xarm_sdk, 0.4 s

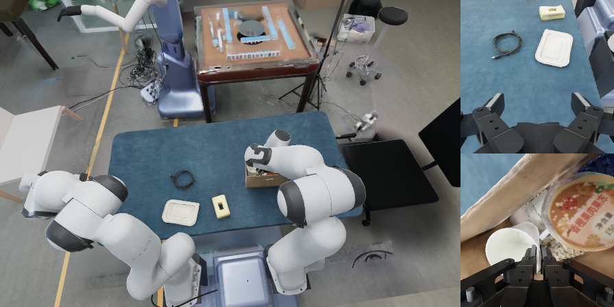R 433 -189 114, 2 22 -98, -63 -75 -18, 5. L 348 547 197, 1 -71 -71, -100 -2 0, 85. Camera -101 -3 1233, 50 -3 -86, -11 -99 -3
right.set_servo_cartesian([433.2, -188.8, 114.1, -169.6, 7.3, -38.7])
right.set_gripper_position(51)
left.set_servo_cartesian([348.1, 547.2, 196.6, 179.7, -45.1, -88.6])
left.set_gripper_position(848)

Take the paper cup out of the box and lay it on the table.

right.set_servo_cartesian([432.5, -193.9, 122.0, -169.8, 6.8, -39.6])
left.set_servo_cartesian([348.1, 547.2, 196.5, 179.9, -45.1, -88.7])
left.set_gripper_position(850)
